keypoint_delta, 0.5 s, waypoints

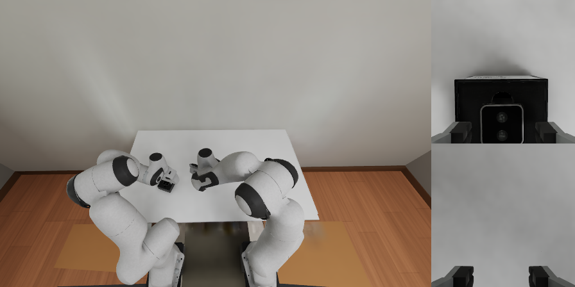R -39 1001 511, -1 100 -1, 94 1 -33, 47. L -311 1091 535, 1 100 -3, 95 -2 -32, 55. Camera 1154, 2 78 62, 100 -2 0

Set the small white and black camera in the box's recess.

R500500500487500504512500495 L496445487501502500492499504
